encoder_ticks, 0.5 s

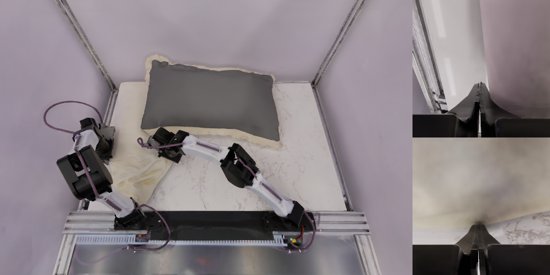R joints 60 146 128 -48 0 -12, 280 181 17, 19 38 -91, 95 -32 6, 0. L joints 30 98 63 -44 -3 29, 254 482 52, 14 14 -98, 3 -99 -14, 0. Camera -141 -14 977, 49 4 -87, 1 -100 -4
2726,3713,3505,1505,2044,1915,0,2387,3159,2765,1551,2009,2380,0

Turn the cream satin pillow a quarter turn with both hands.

2663,3597,3308,1590,2038,1937,0,2289,3028,2627,1492,2043,2130,0
